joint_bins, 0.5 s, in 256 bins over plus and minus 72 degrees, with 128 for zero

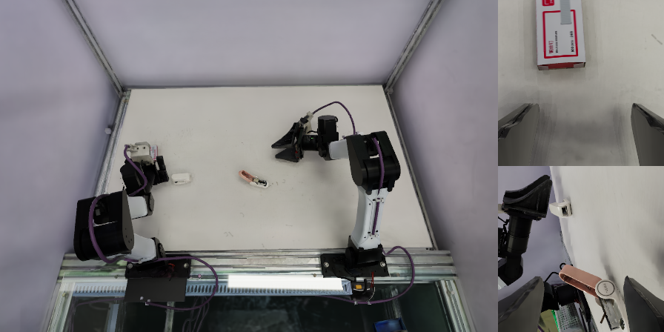R joints 9 122 61 22 -61 57, 395 -83 56, 25 92 -30, -11 -29 -95, 57. L joints 13 84 15 43 7 3, 337 364 39, 90 9 -42, 10 -100 0, 64. Camera -161 10 946, 48 1 -88, 0 -100 -1

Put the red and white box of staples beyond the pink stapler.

128 128 128 128 128 128 169 128 127 128 127 129 128 187
